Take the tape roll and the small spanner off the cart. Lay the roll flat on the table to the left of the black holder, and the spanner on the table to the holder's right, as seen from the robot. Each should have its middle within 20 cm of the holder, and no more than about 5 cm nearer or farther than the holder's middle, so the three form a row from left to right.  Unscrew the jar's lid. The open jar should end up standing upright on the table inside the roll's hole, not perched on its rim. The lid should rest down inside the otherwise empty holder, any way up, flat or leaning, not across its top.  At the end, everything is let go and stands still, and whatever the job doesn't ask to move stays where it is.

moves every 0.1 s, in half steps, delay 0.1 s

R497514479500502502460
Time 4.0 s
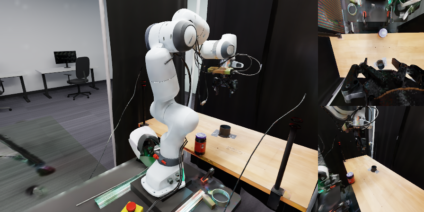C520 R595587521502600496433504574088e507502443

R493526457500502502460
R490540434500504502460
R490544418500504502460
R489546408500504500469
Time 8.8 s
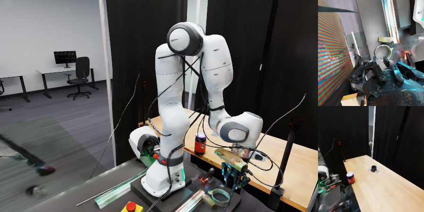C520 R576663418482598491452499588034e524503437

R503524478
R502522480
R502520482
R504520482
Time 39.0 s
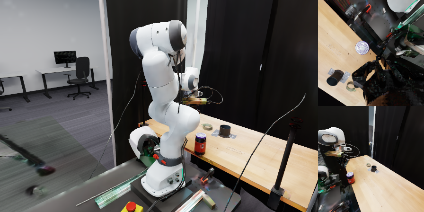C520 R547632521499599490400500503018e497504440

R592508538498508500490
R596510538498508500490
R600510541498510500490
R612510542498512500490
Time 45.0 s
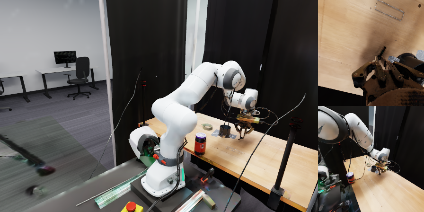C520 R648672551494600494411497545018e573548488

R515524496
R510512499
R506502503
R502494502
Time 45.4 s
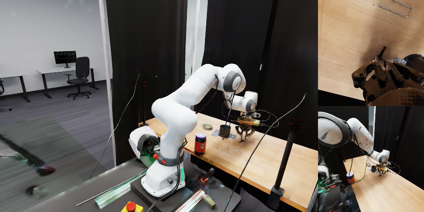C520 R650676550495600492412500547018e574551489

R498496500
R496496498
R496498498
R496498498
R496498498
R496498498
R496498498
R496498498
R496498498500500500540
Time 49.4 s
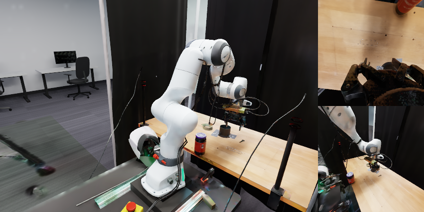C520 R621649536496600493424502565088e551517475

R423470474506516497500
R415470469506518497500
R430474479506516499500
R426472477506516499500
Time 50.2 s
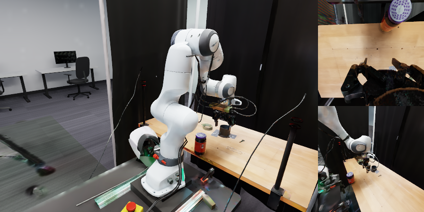C520 R600644526497600494435502576088e534507465

R426468479506516497500
R418468476508518497500
R433472484506516497500
R432468481506516497500
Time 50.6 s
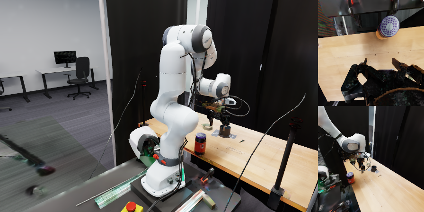C520 R589641521497600495441502581088e524504458

R428468479506516497500
R418466476506518497500
R434470482506514497500
R434472482506514497500
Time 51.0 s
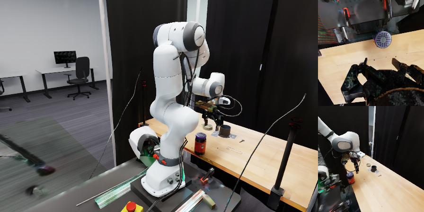C520 R579638517498600497448502585088e515502451

R438476482506514497500
R440478482504514499500
R447480485504512499500
R455480490504510499500
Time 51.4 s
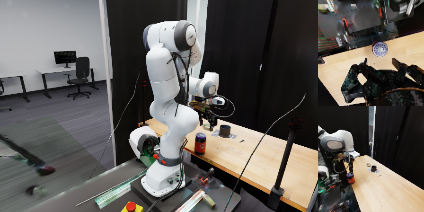C520 R570637513499600498454501589088e505502444

R468490496504508499500
R480498502502506500500
R487504506
R492508513
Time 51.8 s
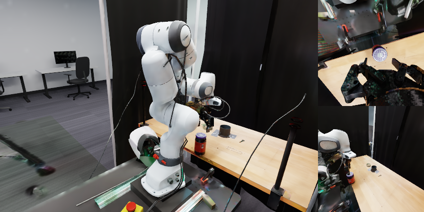C520 R565637510500600498457501590088e500503440

R496510518
R498512520
R500512520
R499508522
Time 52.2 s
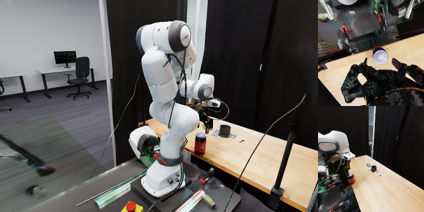C520 R564639509500600498457502590088e500503440

R501504522
R501500524
R503498525
R503498525
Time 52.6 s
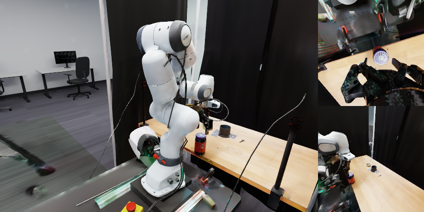C520 R563640508500600498457502590088e501503440

R503498525
R503498521
R504498517
R505498511
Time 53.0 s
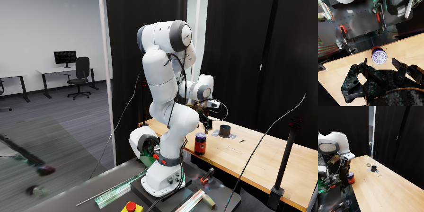C520 R563640510500600499458500591088e501503441

R505498505
hold
hold
R500500496
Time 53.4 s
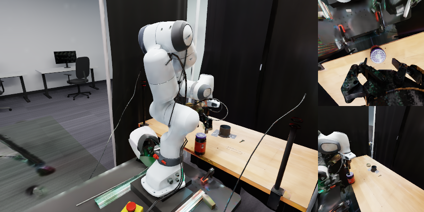C520 R564640512499600500458500591088e502503442

R500500496
R500500496
R500500496
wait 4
R500512498
R504524499
R506532501
R506532501
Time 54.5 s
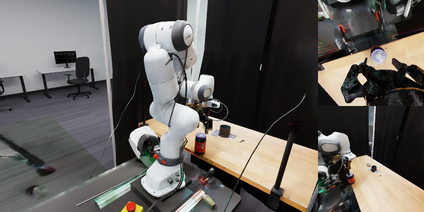C520 R564641512499600499458500591088e503502443

R504530500
R504528500
R504526500
R504524500
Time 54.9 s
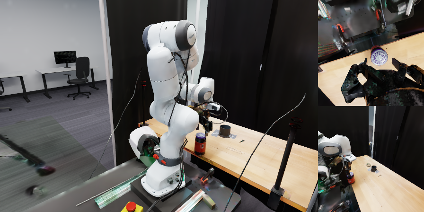C520 R564645512499600499458500591088e507502446

R504524500
R504520500
R504516499
R504510499
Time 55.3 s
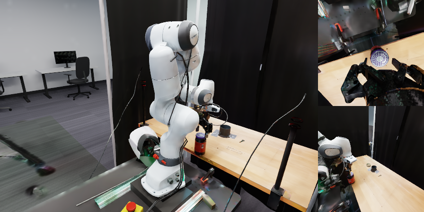C520 R564647512498600499458500591088e509502449

R504506499
R504504500
R504504500
R502504498
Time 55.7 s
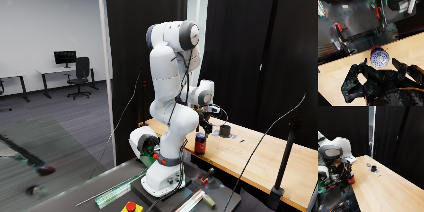C520 R564648512499600499458500591088e510502449

R502504496
hold
hold
hold
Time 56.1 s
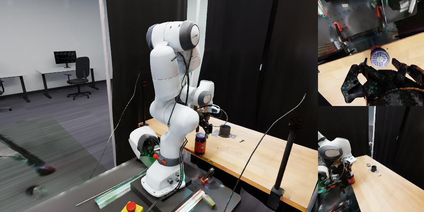C520 R564648512499600500458500591088e510502450

hold
hold
hold
hold
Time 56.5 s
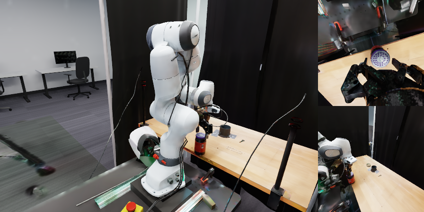C520 R565648512499600499457500591088e510502450

R500498500500502500460
R500498500500502500460
R500498500500502500460
R500498500500502500460
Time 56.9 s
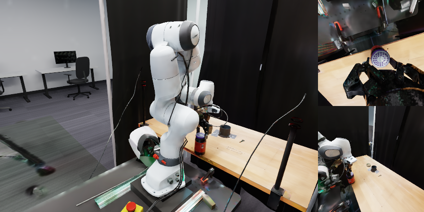C520 R565648512500600500457500591070e510502450

R498500500500500500460
R498500500500500500460
R498500500500500500460
hold
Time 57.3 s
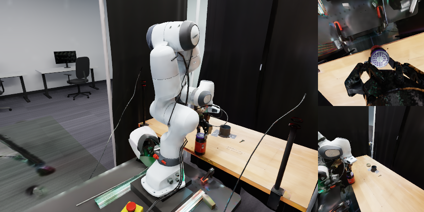C520 R565648512500600500458500591066e510502449

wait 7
R498476500
R498452500
R507420521500504500490
R518388547
R531398576502508498490
R537422595502508498490
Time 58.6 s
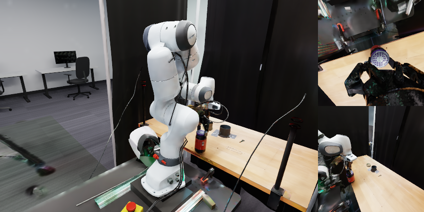C520 R566642514499600499459501591066e507502447

R536452601502510498490
R535474605500510502490
R537488607498510504490
R543492610498510504490
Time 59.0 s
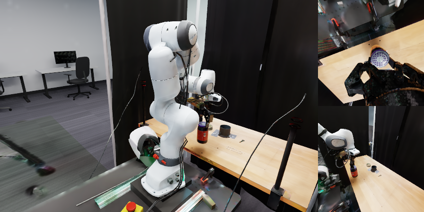C520 R570635526502600501462499593066e509502449

R547494613498510504490
R548492615498510504490
R548490615497510506490
R546490615497512506490
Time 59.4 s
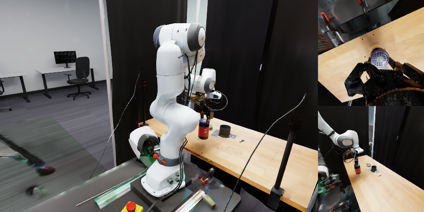C520 R575635539502600501466499594066e519503459

R546490615498512504490
R546490615498510504490
R544490614498510504490
R542488614498510504490
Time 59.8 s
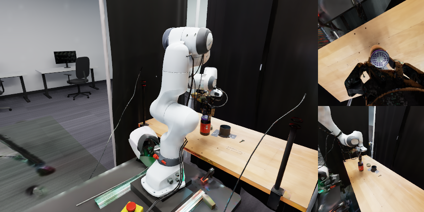C520 R581635553501600501471500596066e528506467

R540488616498510504490
R540488618498510504490
R538488618498510504490
R540488618498510504490
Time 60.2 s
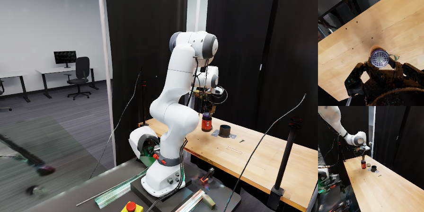C520 R587635567501600501475500597066e537511476

R542490616498512504490
R542490616498512502490
R544490614498512502490
R541492610498510502490
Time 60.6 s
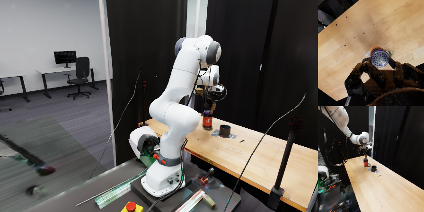C520 R592635581501600501480499598066e543518484

R536492599498508502490
R532494587498508502490
R525492574498506502490
R520492563498506502490
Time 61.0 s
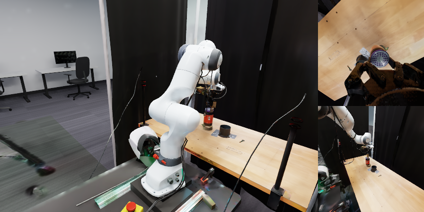C520 R597636593501600501484500599066e548526492

R514488548
R509494537
R506498529
R503500525
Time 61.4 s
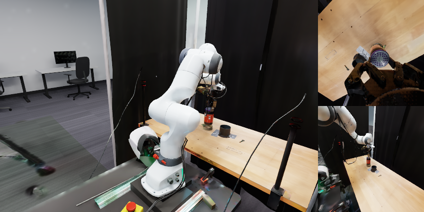C520 R599637598500600501485499599066e550530496

R503502523
R501502522
R503502523
R502498520
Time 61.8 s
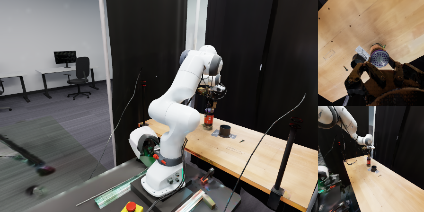C520 R600640599500600500486500599066e551532497

R502492518
R502486518
R500484516
R500484516
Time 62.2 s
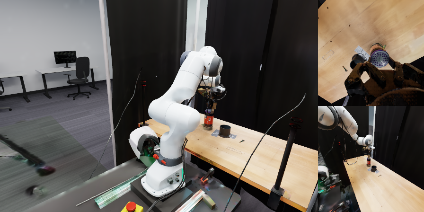C520 R600641599500600500486500599066e551534498

R499486512
R499492508
R500498504
hold
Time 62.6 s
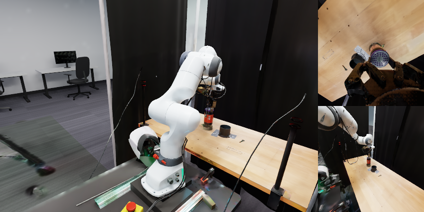C520 R600639601500600500486500599066e551534499

hold
hold
hold
hold
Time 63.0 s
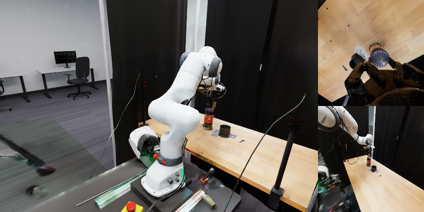C520 R600640601500600499486501599066e551535499

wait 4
R496502500500500502490
R494508499498500504490
R494512499
R494514501
R496512503
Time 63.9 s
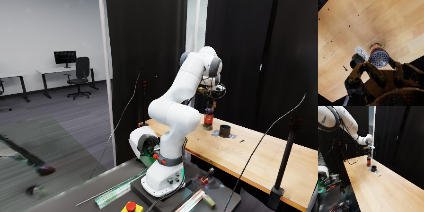C520 R600640601500600498486502599066e551535500

R498508504
R497506506
R497504506
R498504504
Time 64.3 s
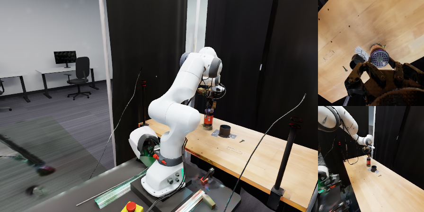C520 R600641601499600498486502599066e551535500

R498502504
hold
hold
hold
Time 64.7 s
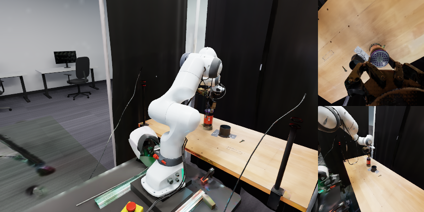C520 R599641601499600498486502599066e551536500

R500502500
R500504500
R500508500
R500510500
R502510500
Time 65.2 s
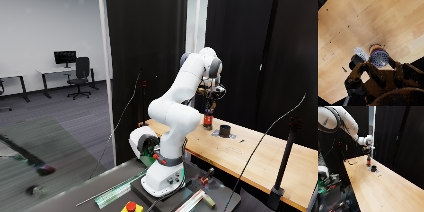C520 R599642601498600498487502599066e552536500

R502510502
R502510502
R502512502
R504514502
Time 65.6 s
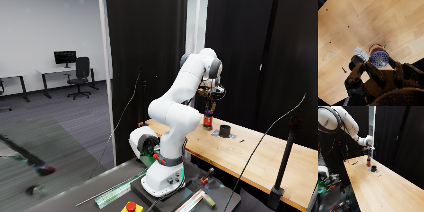C520 R599643601498600498487502599066e552537501

R504514502
R503510504
R505506505
R505504505
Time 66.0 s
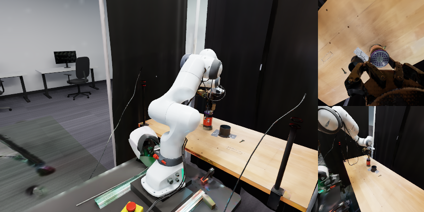C520 R599645601497600497487503599066e552537501

R505502505
R505502505
R505502505
R504502502
R502502500
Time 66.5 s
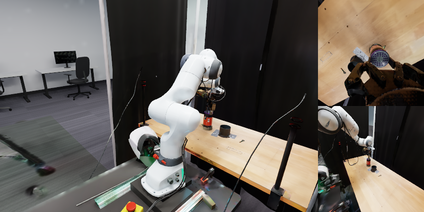C520 R599645601498600498487502599066e552538501

hold
hold
hold
hold
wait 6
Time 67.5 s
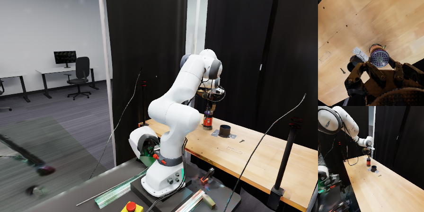C520 R599646602498600498487501599066e552538501

R500504498
R500510498
R500514498
R502518498
R502520498
R502520500
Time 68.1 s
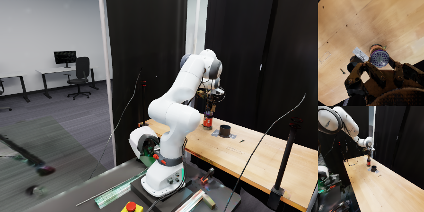C520 R599647601498600498486501599066e552538501

R500520500
R500520502
R500518500
R500518500
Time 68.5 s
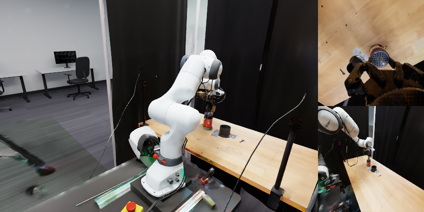C520 R599648601499600499486501599066e552538501

R498518500
R498518500
R498518500
R498518500
R498518500
R498518500
R498518500500484500490
R498516500500468500490
R498516500498458500490
R498514502498452500490
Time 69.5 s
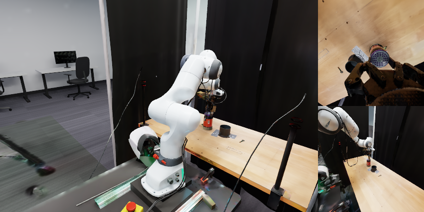C520 R599648601499600499478501597066e552538501

R498514502498448500490
R498514502498448502490
R500512500500448502490
R500512500500448504490
